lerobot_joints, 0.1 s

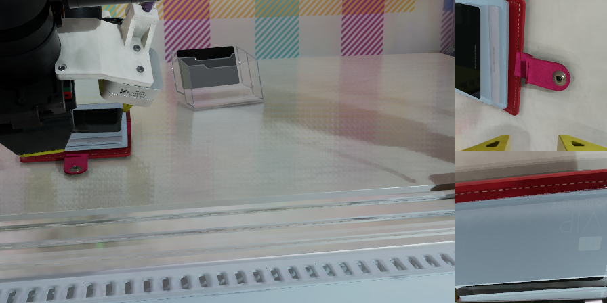R joints 58 150 141 -81 1 62, 266 118 36, 0 -1 -100, -6 -100 1, 84. L joints -88 73 28 -42 -42 0, 117 139 53, 66 -2 -75, -75 -8 -66, 24. Camera -390 60 180, 94 -14 -30, -15 -99 -1
{"right_j1.pos": 58.0, "right_j2.pos": 150.4, "right_j3.pos": 141.3, "right_j4.pos": -81.1, "right_j5.pos": 0.9, "right_j6.pos": 61.9, "right_grip.pos": 91, "left_j1.pos": -88.1, "left_j2.pos": 72.7, "left_j3.pos": 28.1, "left_j4.pos": -41.6, "left_j5.pos": -41.9, "left_j6.pos": 0.0, "left_grip.pos": 26}

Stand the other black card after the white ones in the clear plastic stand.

{"right_j1.pos": 58.0, "right_j2.pos": 150.8, "right_j3.pos": 141.9, "right_j4.pos": -81.8, "right_j5.pos": 1.0, "right_j6.pos": 61.5, "right_grip.pos": 87, "left_j1.pos": -87.7, "left_j2.pos": 72.5, "left_j3.pos": 27.9, "left_j4.pos": -41.0, "left_j5.pos": -41.6, "left_j6.pos": -35.7, "left_grip.pos": 29}
